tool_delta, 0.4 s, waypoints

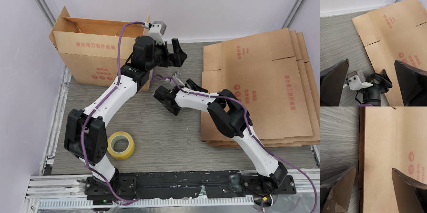R 144 915 552, 61 35 71, 54 -84 -4, 63. L 24 682 595, 60 27 75, 78 -41 -47, 79. Camera 963, -4 88 47, 100 5 0

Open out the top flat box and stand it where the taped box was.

R497502502500500499501 L500500500501500501501
